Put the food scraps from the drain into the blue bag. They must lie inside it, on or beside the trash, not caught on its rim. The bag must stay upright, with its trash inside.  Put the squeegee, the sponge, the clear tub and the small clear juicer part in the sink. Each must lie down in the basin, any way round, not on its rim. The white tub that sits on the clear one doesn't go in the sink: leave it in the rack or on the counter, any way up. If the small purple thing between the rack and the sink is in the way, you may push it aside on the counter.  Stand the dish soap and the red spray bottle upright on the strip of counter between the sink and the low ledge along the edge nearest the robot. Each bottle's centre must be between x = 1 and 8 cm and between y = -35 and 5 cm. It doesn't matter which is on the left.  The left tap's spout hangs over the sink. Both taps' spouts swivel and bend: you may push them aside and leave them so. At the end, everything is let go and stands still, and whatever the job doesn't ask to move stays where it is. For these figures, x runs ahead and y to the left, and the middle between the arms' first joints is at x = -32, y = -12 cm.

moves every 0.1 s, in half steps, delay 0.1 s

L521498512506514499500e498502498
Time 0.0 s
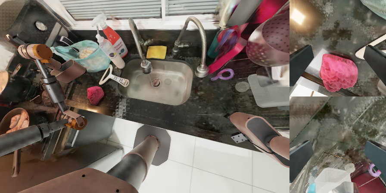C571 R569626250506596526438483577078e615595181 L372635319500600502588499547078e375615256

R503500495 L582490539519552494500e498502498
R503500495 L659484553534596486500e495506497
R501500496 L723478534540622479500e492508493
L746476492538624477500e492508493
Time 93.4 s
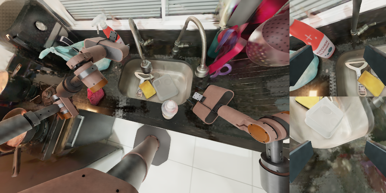C571 R536639288471577557554463576078e586620179 L446598349498561579595526483077e379596276

L444514560535456484500e494534475
L449512548538462485500e494532475
L455508537538468487500e496528474
L463506527535476490500e497526476
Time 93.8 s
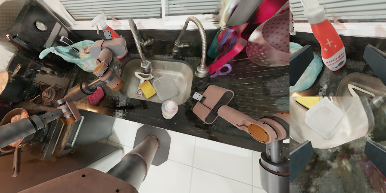C571 R536639288471577557554463576078e586620179 L435600360479539590598513517077e378602271

L474502520531482493500e498522480
L480502513527486494500e500518482
L487500507521490495500e498514484
L493502504516494498500e497512488
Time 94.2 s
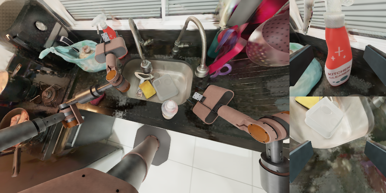C571 R536639288471577557554463576078e586620179 L430600363471522593595503530077e378606268

L497500503510498500500e498508492
Le497504497
hold
hold
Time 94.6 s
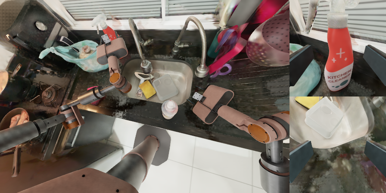C571 R536639288471577557554463576078e586620179 L430600364470518594595501531077e378607267

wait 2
L498502511
L495504522
L492504528
L492504530
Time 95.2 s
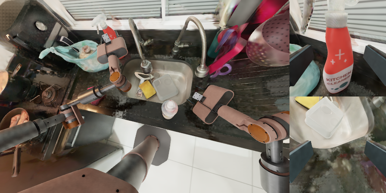C571 R536639288471577557554463576078e586620179 L430600367470518594595501530077e378606267

L496504519
L496504517
L495504522
L494504526
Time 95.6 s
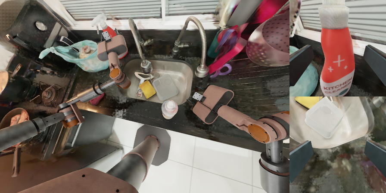C571 R536639288471577557554463576078e586620179 L429601371470518594595501530077e377605269

L493502524
L494502520
L496502511500500500460
L499500504500500500460
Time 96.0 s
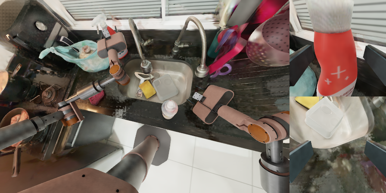C571 R536639288471577557554463576078e586620179 L428602375470518594595501530059e377604270

L500500502500500500473
L500500500500500500477
L500500500500500500478
L500500500500500500478
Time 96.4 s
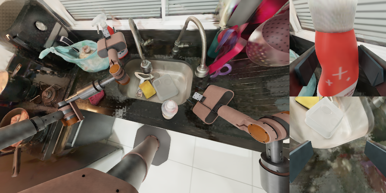C571 R536639288471577557554463576078e586620179 L428602375470518594595501530055e377604270

L500488498
L499476494
L499470494
L499466494
L499466494
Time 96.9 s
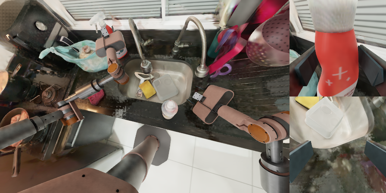C571 R536639288471577557554463576078e586620179 L427599374470519593595501531055e377603271

L499466494
L499476496
L502486500
L500494500
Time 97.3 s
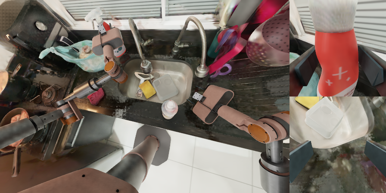C571 R536639288471577557554463576078e586620179 L427595373470519593595501531055e377602271

L500496500
L500496500
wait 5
L500500500498500500490e500500500
L500502498492502500490e500496502
L499504496482504500490e499494506
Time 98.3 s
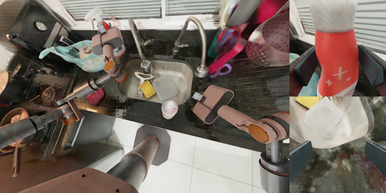C571 R536639288471577557554463576078e586620179 L427594373470521593595502530055e377602272

L500504492473506500490e502490510
L505504485465512500490e503486512
L516502478461518500490e503484512
L528498467459526501490e503482514
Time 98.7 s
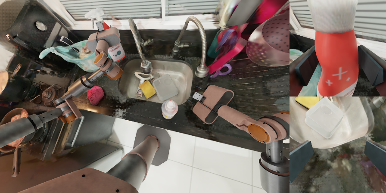C571 R536639288471577557554463576078e586620179 L428596370477542588597510520055e377600274

L539492456459536501490e503480514
L549482446459546501490e502480516
L557472434464554502490e503478516
L561460423470560503490e503478516
